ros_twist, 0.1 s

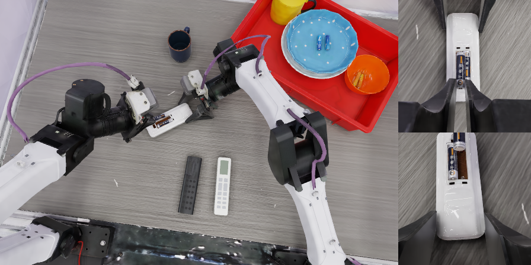R 365 66 20, -49 80 -34, 85 52 0, 49. L 316 142 85, 45 -68 -58, -83 -56 1, 9. Camera 145 1 756, 22 2 -98, 13 -99 0

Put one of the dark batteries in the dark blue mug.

right_twist: {linear: {x: 0.000, y: 0.000, z: 0.000}, angular: {x: 0.00, y: 0.00, z: 0.00}}
right_gripper: {position: 0.035}
left_twist: {linear: {x: 0.079, y: -0.017, z: 0.073}, angular: {x: 0.10, y: 0.17, z: 0.27}}
left_gripper: {position: 0.000}
